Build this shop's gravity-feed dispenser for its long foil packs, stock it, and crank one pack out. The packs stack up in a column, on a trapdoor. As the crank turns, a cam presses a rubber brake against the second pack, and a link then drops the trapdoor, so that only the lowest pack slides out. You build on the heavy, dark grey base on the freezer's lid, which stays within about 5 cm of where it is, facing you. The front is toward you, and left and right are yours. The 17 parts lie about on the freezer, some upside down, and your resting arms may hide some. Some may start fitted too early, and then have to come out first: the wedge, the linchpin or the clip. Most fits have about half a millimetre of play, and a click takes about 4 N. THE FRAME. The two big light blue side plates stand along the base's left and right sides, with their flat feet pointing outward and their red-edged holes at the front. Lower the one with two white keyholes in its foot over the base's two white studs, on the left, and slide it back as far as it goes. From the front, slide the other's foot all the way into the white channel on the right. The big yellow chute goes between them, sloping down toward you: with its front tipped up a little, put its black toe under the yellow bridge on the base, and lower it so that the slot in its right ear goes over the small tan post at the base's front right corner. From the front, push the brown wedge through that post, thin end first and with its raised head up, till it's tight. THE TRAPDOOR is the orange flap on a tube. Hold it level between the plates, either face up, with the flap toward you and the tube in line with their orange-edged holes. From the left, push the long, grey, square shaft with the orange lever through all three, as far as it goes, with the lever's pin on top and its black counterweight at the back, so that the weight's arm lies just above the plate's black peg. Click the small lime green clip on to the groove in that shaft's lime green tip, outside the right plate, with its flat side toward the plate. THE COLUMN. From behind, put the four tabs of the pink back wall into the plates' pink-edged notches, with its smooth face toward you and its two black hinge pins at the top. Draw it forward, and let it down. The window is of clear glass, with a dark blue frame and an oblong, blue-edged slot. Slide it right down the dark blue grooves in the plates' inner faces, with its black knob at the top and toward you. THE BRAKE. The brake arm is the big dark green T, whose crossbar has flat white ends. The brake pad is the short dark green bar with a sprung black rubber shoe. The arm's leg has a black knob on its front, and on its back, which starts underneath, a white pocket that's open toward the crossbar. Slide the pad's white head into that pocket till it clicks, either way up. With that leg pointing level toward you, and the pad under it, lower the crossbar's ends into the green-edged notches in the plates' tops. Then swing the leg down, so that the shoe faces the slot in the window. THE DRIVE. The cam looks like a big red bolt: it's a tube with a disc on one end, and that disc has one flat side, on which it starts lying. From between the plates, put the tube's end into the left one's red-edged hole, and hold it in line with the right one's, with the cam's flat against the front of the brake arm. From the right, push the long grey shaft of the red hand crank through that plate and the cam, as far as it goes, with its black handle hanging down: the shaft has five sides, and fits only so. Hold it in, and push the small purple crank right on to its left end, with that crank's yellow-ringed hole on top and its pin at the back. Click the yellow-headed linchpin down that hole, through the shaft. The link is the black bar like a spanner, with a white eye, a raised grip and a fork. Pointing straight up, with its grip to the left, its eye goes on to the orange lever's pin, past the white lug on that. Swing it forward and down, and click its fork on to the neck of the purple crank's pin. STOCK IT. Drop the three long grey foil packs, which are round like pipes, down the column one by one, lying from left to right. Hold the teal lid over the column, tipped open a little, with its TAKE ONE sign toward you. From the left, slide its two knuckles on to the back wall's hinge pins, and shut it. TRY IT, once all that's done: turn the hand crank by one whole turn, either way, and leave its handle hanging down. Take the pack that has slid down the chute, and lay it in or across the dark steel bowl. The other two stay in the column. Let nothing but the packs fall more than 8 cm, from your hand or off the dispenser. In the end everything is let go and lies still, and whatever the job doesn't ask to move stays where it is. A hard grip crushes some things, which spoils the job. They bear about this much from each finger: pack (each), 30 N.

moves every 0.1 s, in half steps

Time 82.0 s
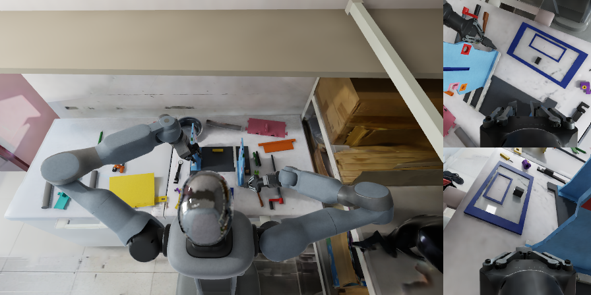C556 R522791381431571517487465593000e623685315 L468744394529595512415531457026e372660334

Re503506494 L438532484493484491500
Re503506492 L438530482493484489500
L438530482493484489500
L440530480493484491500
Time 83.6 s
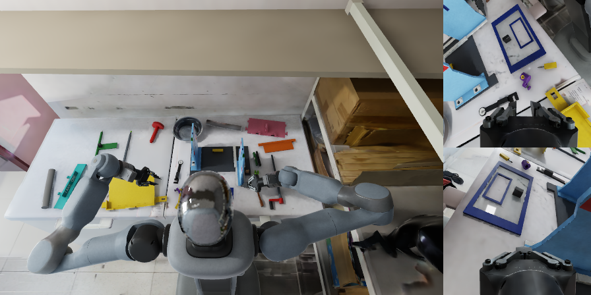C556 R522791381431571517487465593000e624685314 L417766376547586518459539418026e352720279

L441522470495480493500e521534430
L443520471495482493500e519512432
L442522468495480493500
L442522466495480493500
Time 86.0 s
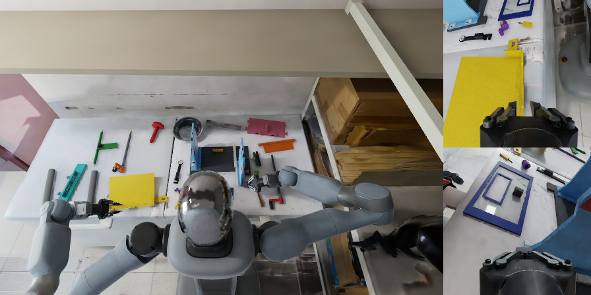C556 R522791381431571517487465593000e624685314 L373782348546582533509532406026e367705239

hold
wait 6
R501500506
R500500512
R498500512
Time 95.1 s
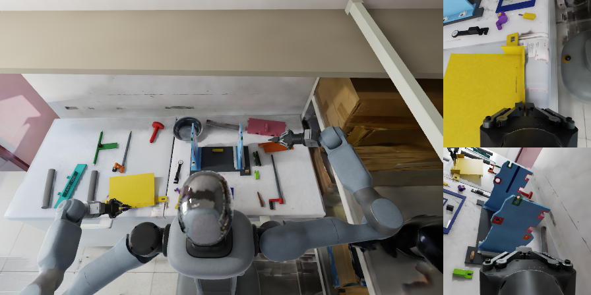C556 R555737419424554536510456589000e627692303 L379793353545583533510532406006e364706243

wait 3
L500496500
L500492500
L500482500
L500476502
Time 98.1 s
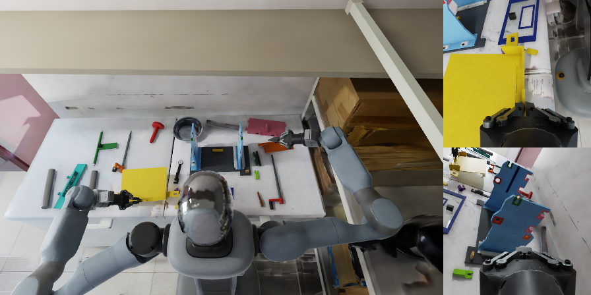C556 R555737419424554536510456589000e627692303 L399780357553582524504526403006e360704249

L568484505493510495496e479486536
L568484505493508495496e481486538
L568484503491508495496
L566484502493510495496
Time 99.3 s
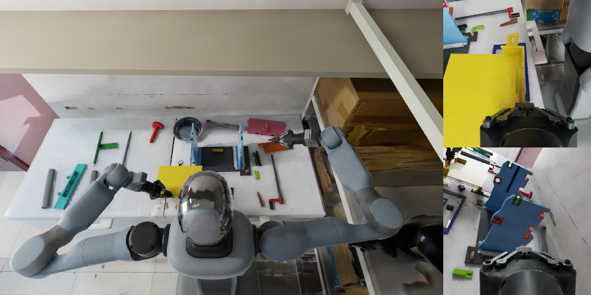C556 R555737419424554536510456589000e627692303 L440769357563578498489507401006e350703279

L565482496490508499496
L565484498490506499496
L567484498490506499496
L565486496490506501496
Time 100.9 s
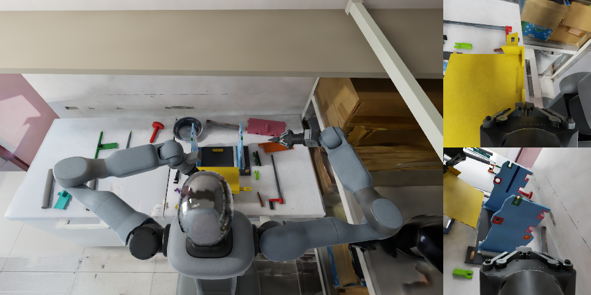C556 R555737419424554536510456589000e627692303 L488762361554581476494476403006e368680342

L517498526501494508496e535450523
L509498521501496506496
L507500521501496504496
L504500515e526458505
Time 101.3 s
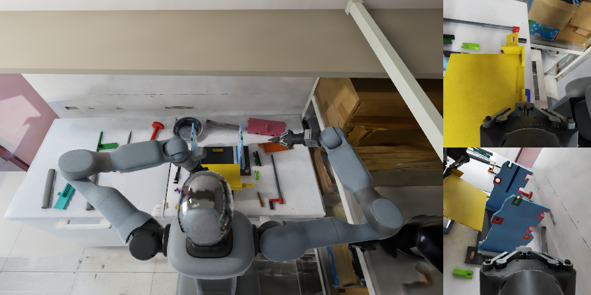C556 R555737419424554536510456589000e627692303 L491761364552583477497475403006e373673346

L505498511499496504496e530448504
L502500516501496506496
L504500517501496504496
L504500515499496504496e530458502
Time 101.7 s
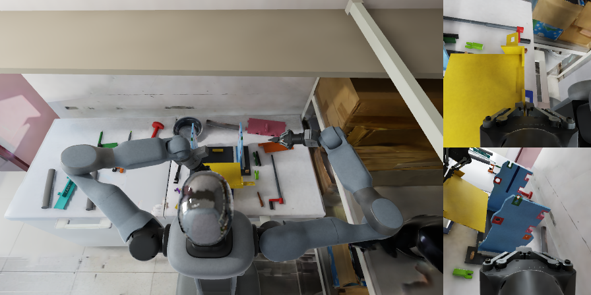C556 R555737419424554536510456589000e627692303 L493761366550584478500475403006e377666347

L503498510499498504496e536446499
L497500512
L497500508
L498500504
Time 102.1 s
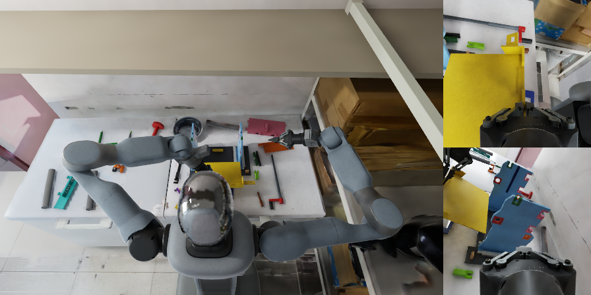C556 R555737419424554536510456589000e627692303 L493761367549585479501475403006e381660347

hold
L498500504
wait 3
L499498506
L499496510
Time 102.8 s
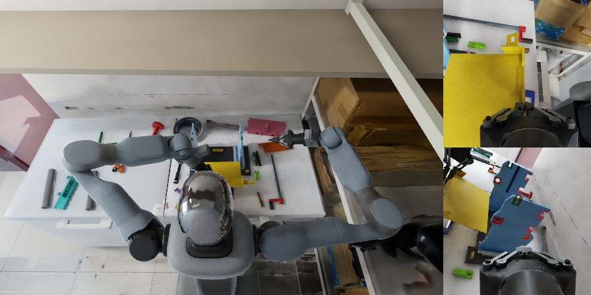C556 R555737419424554536510456589000e627692303 L493761368549585479501475403006e382660347

L499512526506500501496e526468499
L499528540514500500496e534464502
L493534552518498502496
L492532562520496503496
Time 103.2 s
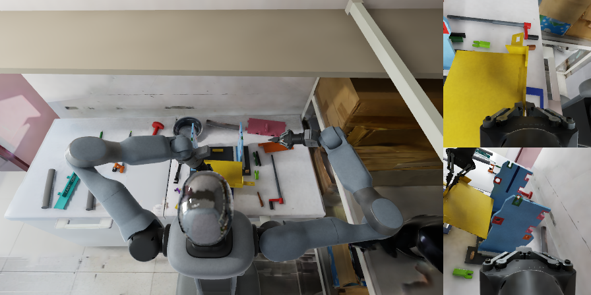C556 R555737419424554536510456589000e627692303 L493766372548586483499481402008e387656348

L498532564524496501494e519490508
L499532568528496500493e519488506
L497530568528496500491
L500526577531494498491
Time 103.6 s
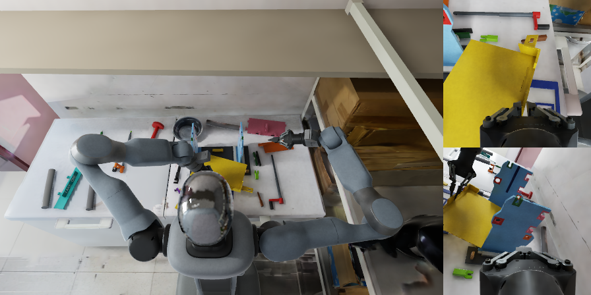C556 R555737419424554536510456589000e627692303 L491775376546588492498492400012e390655350

L505510569525494497490
L500500500500500500490
L500500500500500500491
L501490504
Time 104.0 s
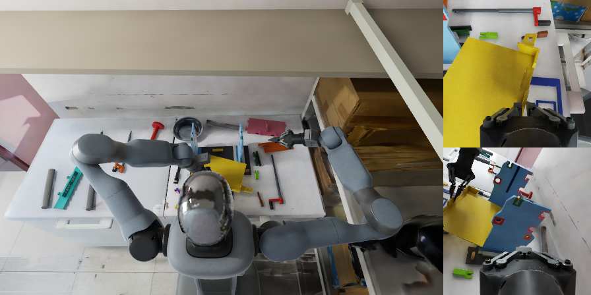C556 R555737419424554536510456589000e627692303 L491777376546589493498493400010e390656351

L501494506
L501494506
L501496508
L501496508
L501494504504506499491
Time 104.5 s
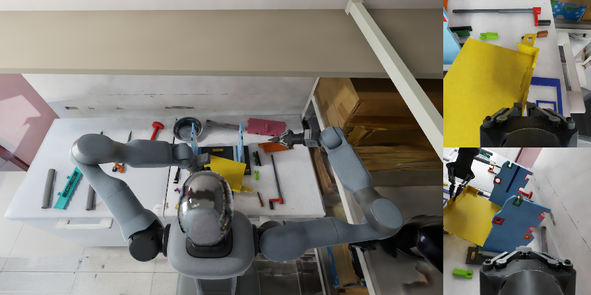C556 R555737419424554536510456589000e627692303 L491776376546589494497495400010e390655350

L502492502506514499491
L502490500504516499492
L502492502504516499492
L502494500506518499493
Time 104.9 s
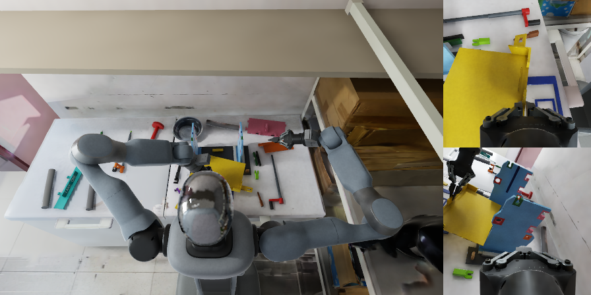C556 R555737419424554536510456589000e627692303 L491775375546588491484498401008e390655350

L500494500506518499494
L500494498504516499494
L500496500504516499495
L501490496499504496496
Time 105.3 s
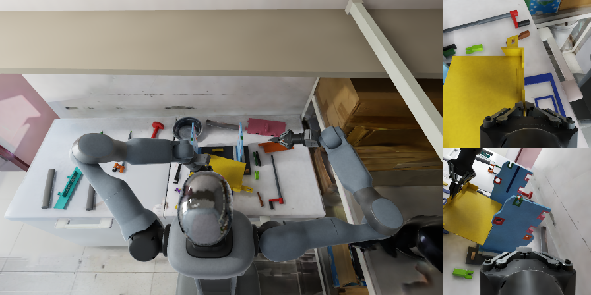C556 R555737419424554536510456589000e627692303 L491774375546588489474501404006e390654350

L502482488493492493496
L500480484491488491496
L500482482489488491496
L500482482489488491496
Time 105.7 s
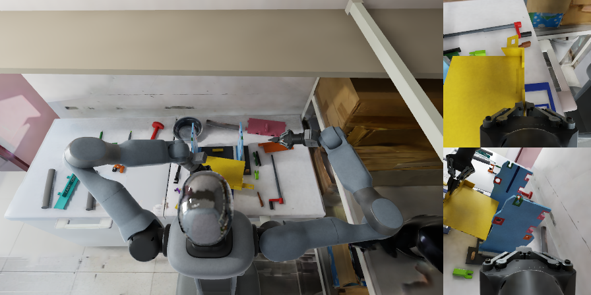C556 R555737419424554536510456589000e627692303 L492769372553584487482497402006e385656346

L498482482489488491496
L500482482489488491496
L500482482489488493496
L500482482489488493496
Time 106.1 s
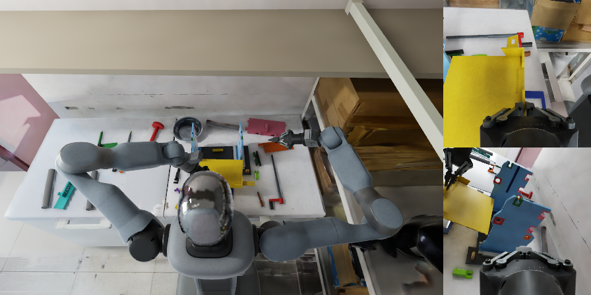C556 R555737419424554536510456589000e627692303 L492765370560579486490490401006e379658342

L500482482489488491496
L500482482489488491496
L500482482489488491496
L496490487495494495496
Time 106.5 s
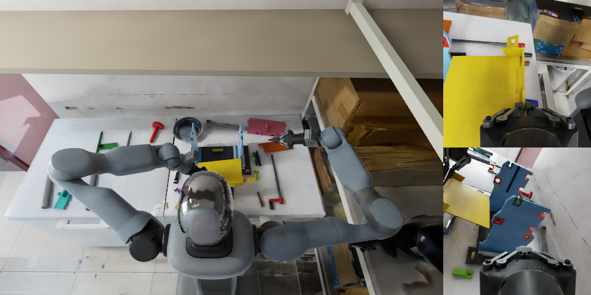C556 R555737419424554536510456589000e627692303 L492761367566574487498484401006e374660338

L489500495
L488502497
L494500497
hold
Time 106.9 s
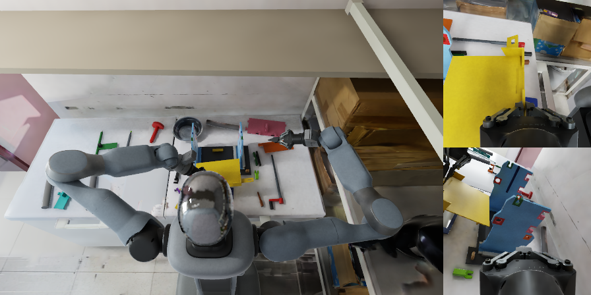C556 R555737419424554536510456589000e627692303 L491761367566574487498484401006e373661337

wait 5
L500502498499500496496
L500504498499500494496
L499506504
L501504510
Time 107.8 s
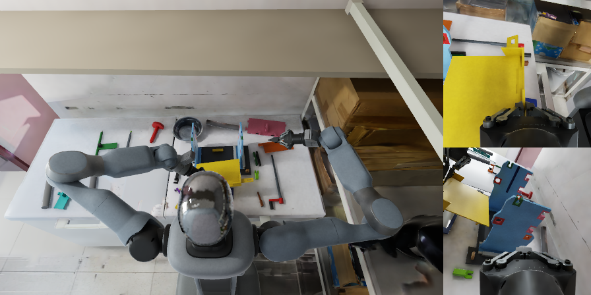C556 R555737419424554536510456589000e627692303 L491761367568572486498483401006e372662337

L503502510
L503502510502500498496
L502502512
L501502510
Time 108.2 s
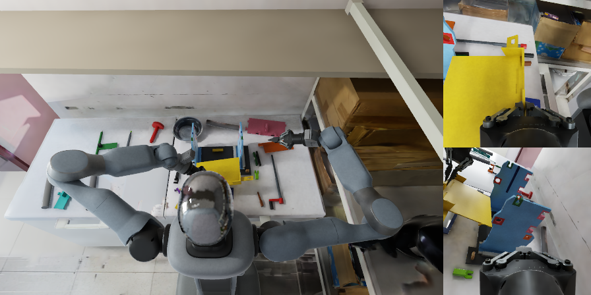C556 R555737419424554536510456589000e627692303 L491762369568572487498484401006e372662337

L503502510
L503502510502500500496
L503502510
L503500506
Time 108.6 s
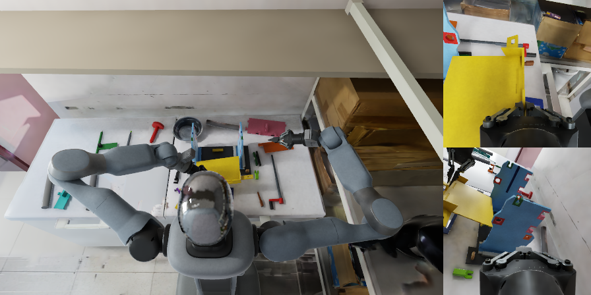C556 R555737419424554536510456589000e627692303 L491762371568573487499484401006e373662338

hold
hold
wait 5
L501504504501500504496
L503506508503500506496
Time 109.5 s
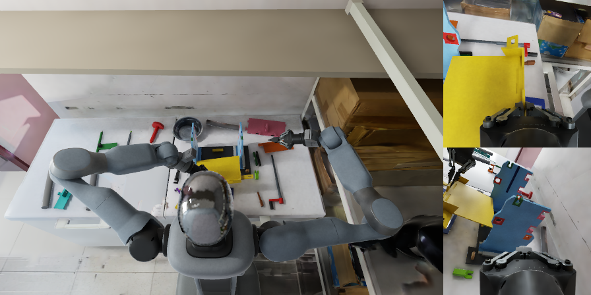C556 R555737419424554536510456589000e627692303 L491763372567573488499485401006e374662339

L503506508503500508496
L501506510503500510496
L502504512503500510496
L504504513503500508496
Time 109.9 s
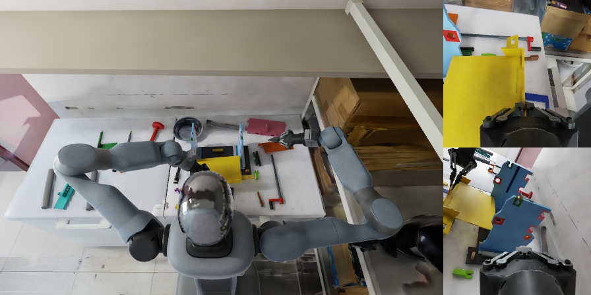C556 R555737419424554536510456589000e627692303 L492764374561578489499487401006e379659342

L502506512503500508496
L502506512503500510496
L502506512503498510496
L501500508
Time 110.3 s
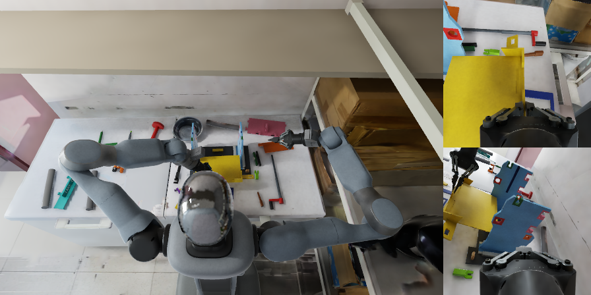C556 R555737419424554536510456589000e627692303 L493766376556582491500489401006e383656345

L501502506501500504496
L501504510501500508496
L502506512503500510496
L500506512505500505496e526478505
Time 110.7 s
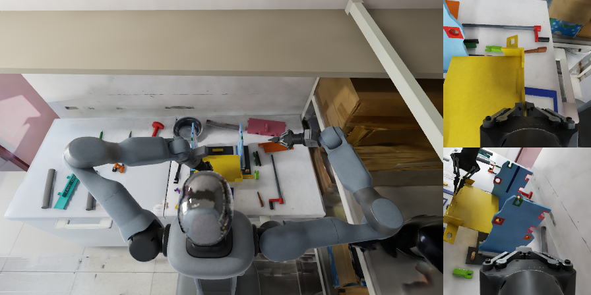C556 R555737419424554536510456589000e627692303 L493767378552585492501490400006e387654346

L501506510e518484500
L497508510504500501496
L497510510504500501496
L497508506
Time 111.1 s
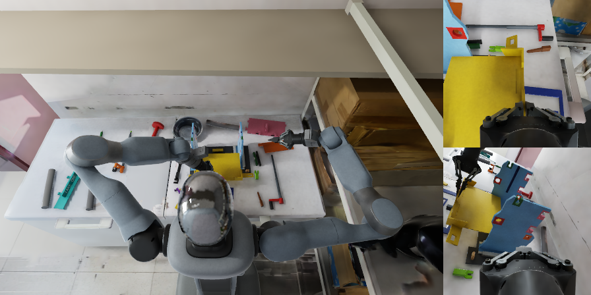C556 R555737419424554536510456589000e627692303 L493768380552585495500493400006e389652347

L499508504502498500496
L499510508504498501496
L497512506504500501496
L497512506504500502496
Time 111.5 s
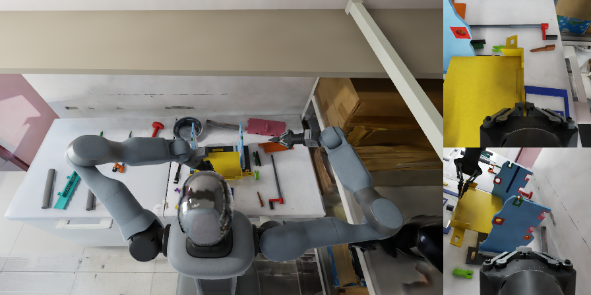C556 R555737419424554536510456589000e627692303 L493770382552585498501497400006e389653347

L498508502
L496508501502500500496
L495510505504500501496
L497512506
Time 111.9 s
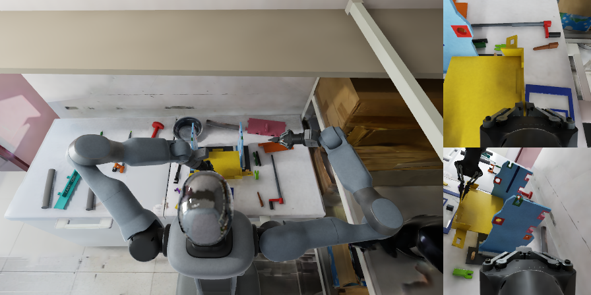C556 R555737419424554536510456589000e627692303 L493771383552586500501499400006e389653348

L497512506504500501496
L497508506
L498508504
L498510504502500500496
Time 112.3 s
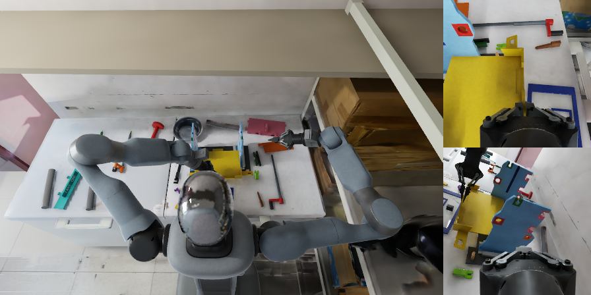C556 R555737419424554536510456589000e627692303 L493773385552586502501501400006e390654349

L497512508506500501496
L497510508
L498508502
L498510504502500500496
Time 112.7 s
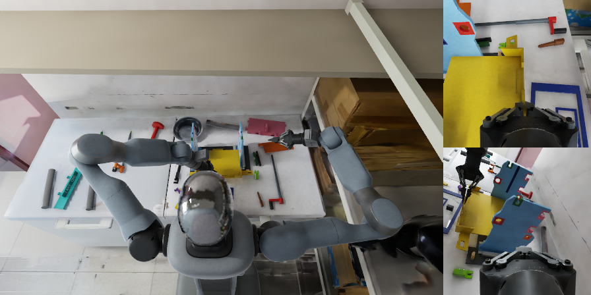C556 R555737419424554536510456589000e627692303 L493774386552586504501504400006e390655350

L497510508504500501496
L497512506504500501496
L498512504504500501496
L498512504504500501496
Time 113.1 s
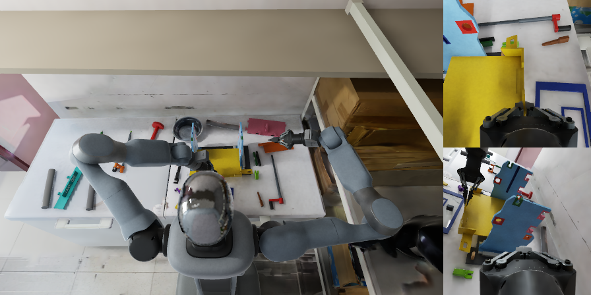C556 R555737419424554536510456589000e627692303 L493776388552585507501507400006e390655350

L498512504
L498512504504500501496
L497510506
L498512504504500501496
